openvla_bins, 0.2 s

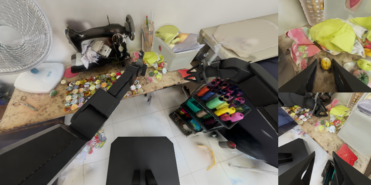R 266 -95 515, -63 4 77, 48 -76 44, 48. L 24 -178 663, 34 -37 87, 91 35 -21, 40. Base. Camera 500, 0 -50 -87

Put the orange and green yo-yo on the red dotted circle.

128 128 128 128 128 128 125 128 127 128 129 129 128 17 128 128 128
